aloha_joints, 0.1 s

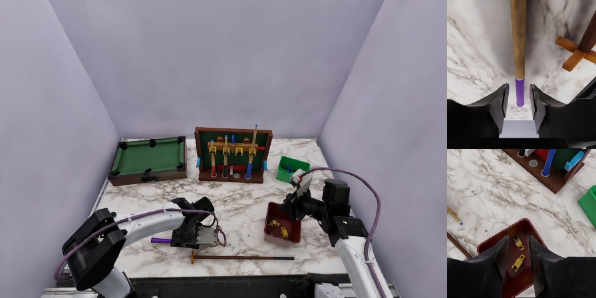R joints -6 50 41 -30 -40 -27, 257 -231 181, 66 58 -48, 66 -75 -1, 31. L joints -48 95 56 -54 -4 45, 190 158 28, 2 10 -99, -100 6 -2, 31. Camera -96 -5 840, 68 -2 -73, -2 -100 1
[-0.832, 1.661, 0.980, -0.938, -0.075, 0.792, 0.35, -0.107, 0.866, 0.722, -0.525, -0.704, -0.473, 0.35]

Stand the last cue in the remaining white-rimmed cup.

[-0.837, 1.694, 0.965, -0.906, -0.076, 0.794, 0.36, -0.107, 0.866, 0.722, -0.525, -0.704, -0.473, 0.36]
